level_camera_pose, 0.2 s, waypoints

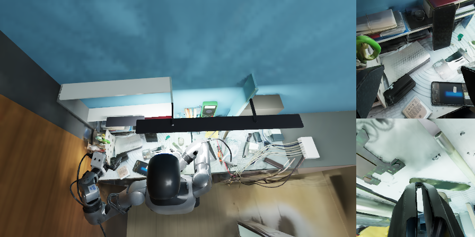R 4 1015 223, 20 92 34, -84 -1 54, 6. L -323 788 166, 25 58 77, 95 -1 -30, 82. Camera 1046, 0 91 42, 100 1 0
R501754306520592534416499554006 L419697292525558577595499470082

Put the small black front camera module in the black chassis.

R484753302512594533406500534000
